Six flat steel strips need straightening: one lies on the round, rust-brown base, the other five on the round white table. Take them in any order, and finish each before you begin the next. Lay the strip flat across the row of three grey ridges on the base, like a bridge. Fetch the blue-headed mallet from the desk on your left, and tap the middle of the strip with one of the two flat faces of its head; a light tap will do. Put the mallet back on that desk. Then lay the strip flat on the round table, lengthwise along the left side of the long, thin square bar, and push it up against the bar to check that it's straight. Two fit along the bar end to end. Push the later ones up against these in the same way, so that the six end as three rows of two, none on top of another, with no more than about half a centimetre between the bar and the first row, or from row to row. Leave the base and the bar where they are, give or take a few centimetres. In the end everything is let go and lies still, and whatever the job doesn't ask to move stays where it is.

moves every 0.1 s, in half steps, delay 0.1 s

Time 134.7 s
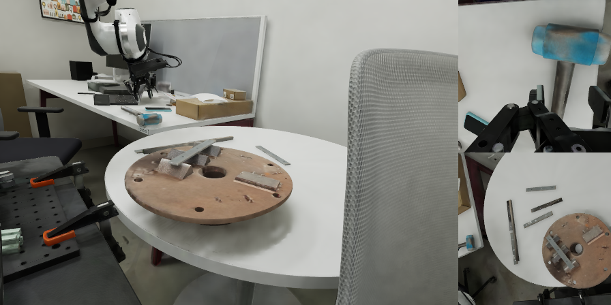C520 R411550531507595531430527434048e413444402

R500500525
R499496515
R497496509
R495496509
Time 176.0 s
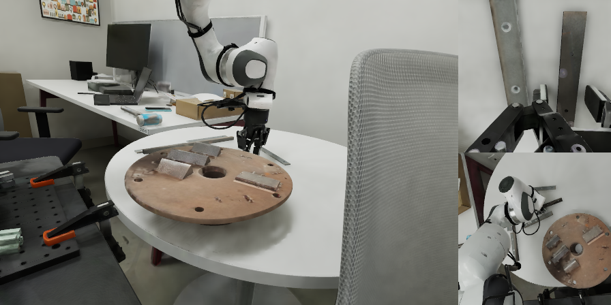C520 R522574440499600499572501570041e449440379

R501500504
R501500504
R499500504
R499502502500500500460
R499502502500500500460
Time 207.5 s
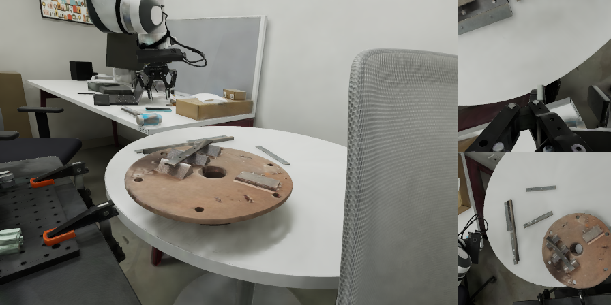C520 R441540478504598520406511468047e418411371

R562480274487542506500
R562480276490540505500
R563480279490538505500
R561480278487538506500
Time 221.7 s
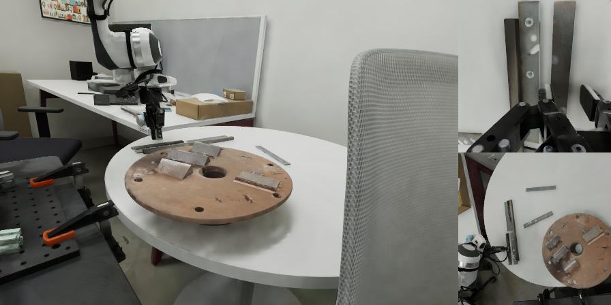C520 R443571461518596479440527575031e424427387

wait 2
R503510499
R503520499
R503524499
R503524499
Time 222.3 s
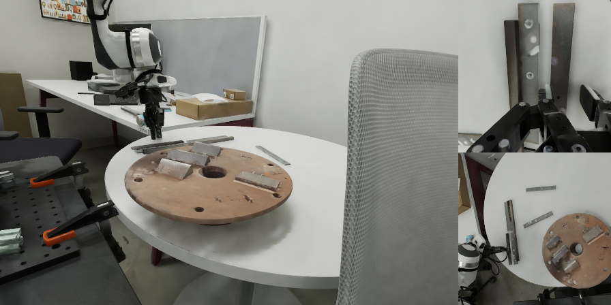C520 R442571461518596479440528575031e424428387

R506520502
R507514504
R509512503
R512512502
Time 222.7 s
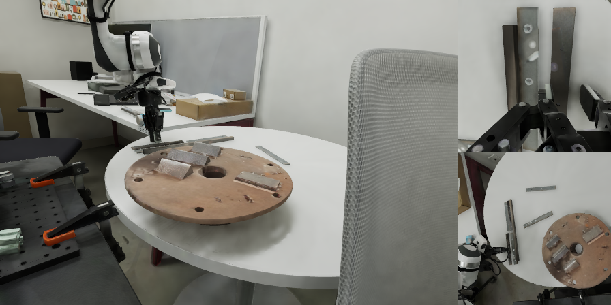C520 R442573460517596478440528575031e425429388

R516512497
R520512492
R523512489
R522510484
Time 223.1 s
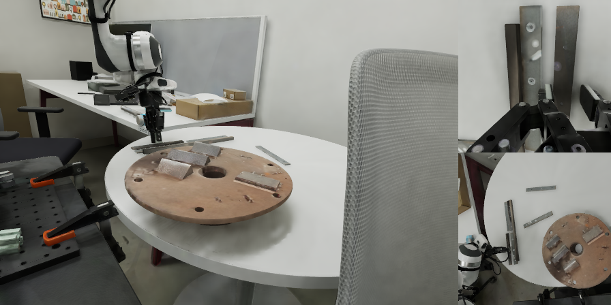C520 R442573460517596477441529575031e425429388

R520510485
R518508485
R516506484
R516506482
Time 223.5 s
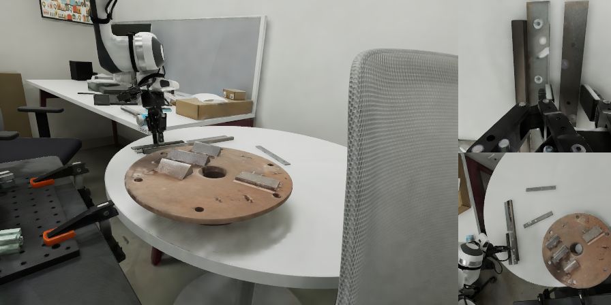C520 R444573459517596477441529575031e426429388

R518506478
R516506478
R515506480
R513506481
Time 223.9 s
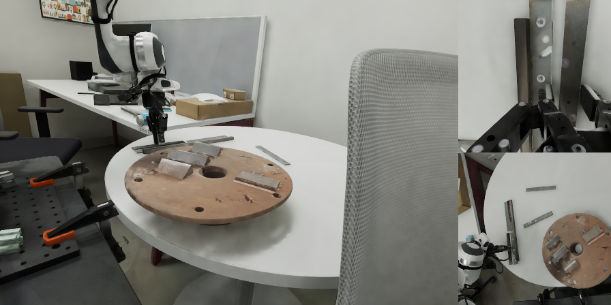C520 R445573458517596477441528576031e426428387

R513506481
R512506483
R512506483
R510506482
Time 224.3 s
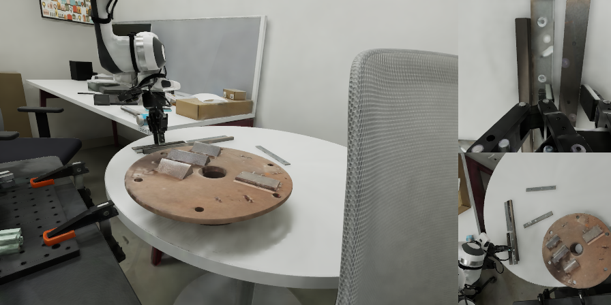C520 R446573458517596478441528576031e426428387

R507504485
R504504489
R502504494
R499504497
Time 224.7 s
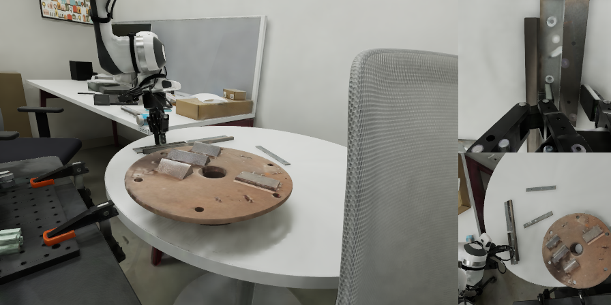C520 R447573456518596480440527575031e426427386

R499504497
R499504497
R499504497
R499504497
R499504497
R499504497
R499504497
R499504497
R499504497
R498494499
R495484503
R495462503
R495442503
R509408505500508500510
R519378506500516500510
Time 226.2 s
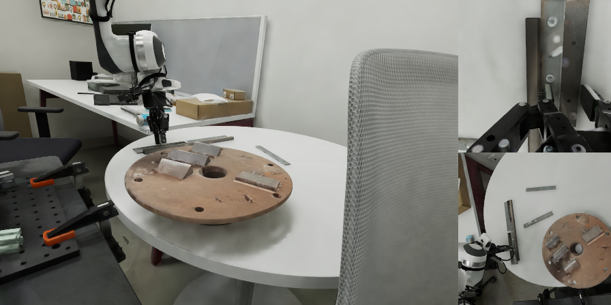C520 R448572456518596480440527575032e426426385

R549386510504532499508
R572406511508548501500
R597442513510562501500
R614470519513572500500
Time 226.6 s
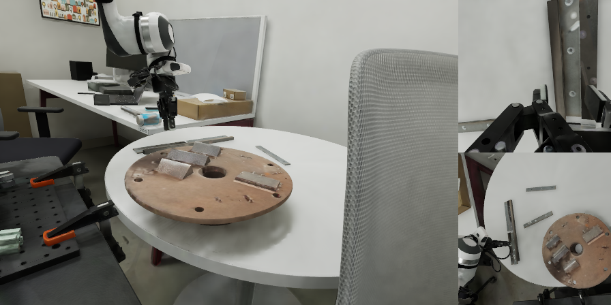C520 R457559455516596479452526584041e426420379

R620486525513578500500
R620496533515580501500
R619500542515582501500
R620504546515582501500
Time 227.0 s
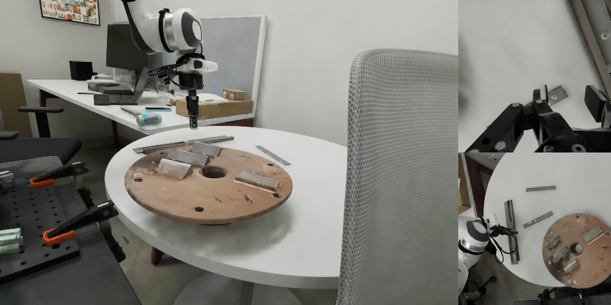C520 R477556453511598481485520597041e431422377

R621504549514582503500
R623502549514582503500
R624502552514582503500
R626502552514582503500
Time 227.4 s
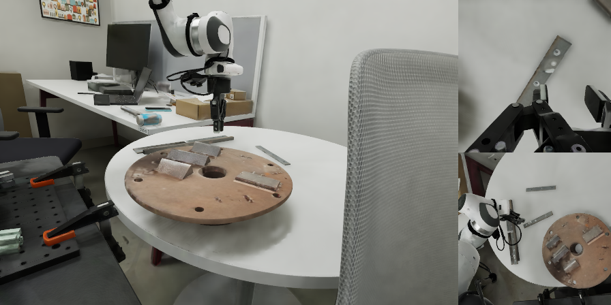C520 R498557453506599485524513596041e438428379

R625502554514582503500
R625504554516582503500
R625504556516582503500
R627504557516582501500
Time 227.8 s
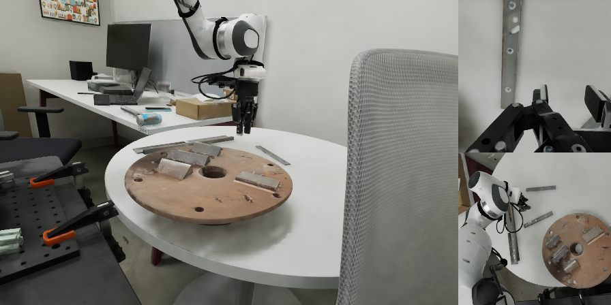C520 R518558453502599490560507580041e446438380

R614504557516574503500
R601504559516566503500
R572502558513550504500
R551500555511538504500
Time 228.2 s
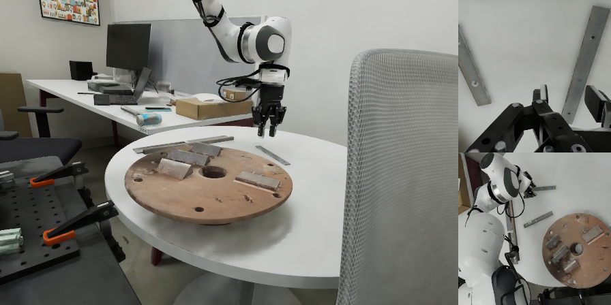C520 R537558454502600495584501555041e452449381

R522498554509524505500
R504496550507516504500
R492492548507510504500
R487490544504508506500
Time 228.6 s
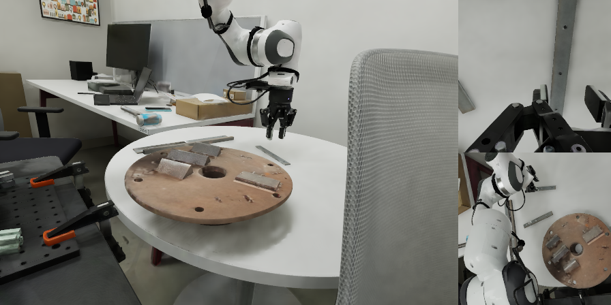C520 R543560456502600497589500546041e455457382

R484488541504506506500
R484488541504506506500
R489488539505504504500
R498484531506504500500
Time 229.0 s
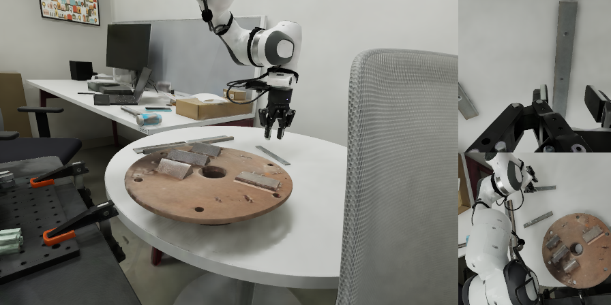C520 R541560458499600497590502544041e455459383

R506484521
R507484511
R506488502
R503494499
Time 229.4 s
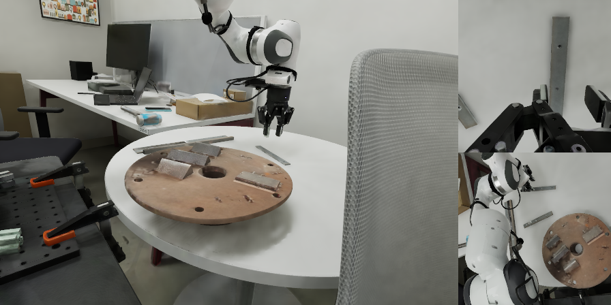C520 R541559461500600499590500543041e455461384

R499500496
R499500496
R499500496
R497500495
R497500497
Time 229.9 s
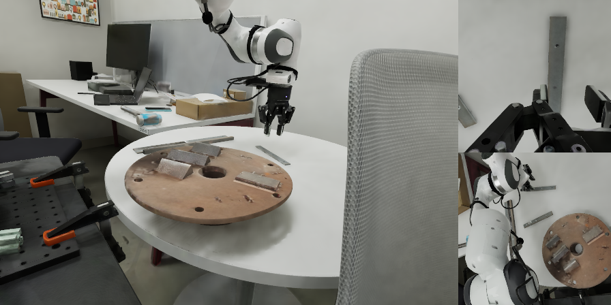C520 R542558461500600500591500542041e455461384

R496500499
R496500499
R496500499
hold
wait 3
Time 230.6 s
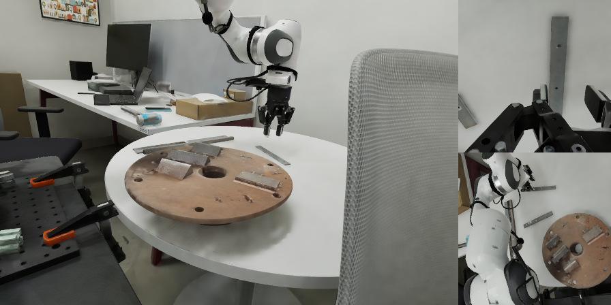C520 R541559461499600500591501542041e455461384

hold
R501516498
R501538496500498500500
R501554496
R504562499
R508556503
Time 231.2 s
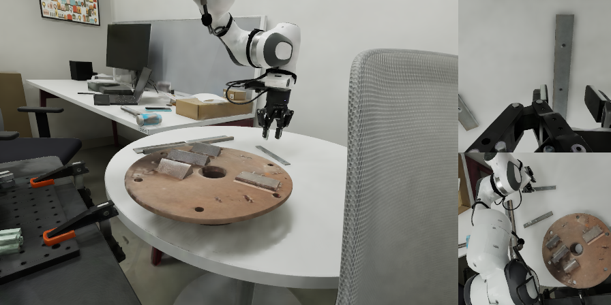C520 R540562460499600499591502542041e455462384

R509552505
R510544508
R512536508
R512532508
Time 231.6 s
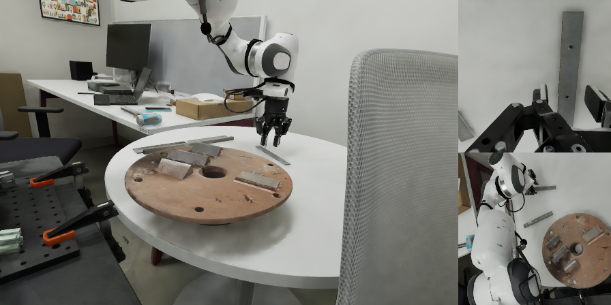C520 R540568459498600499591502542041e456464384

R513530511
R513526511
R515524511
R515524511
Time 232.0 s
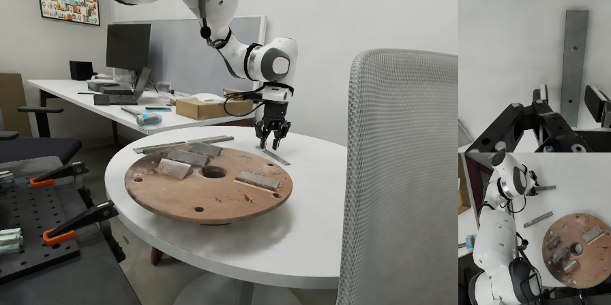C520 R539571459498600499591502542041e456466384

R515524511
R517522512
R516520514501496496500
R516516514501496496500
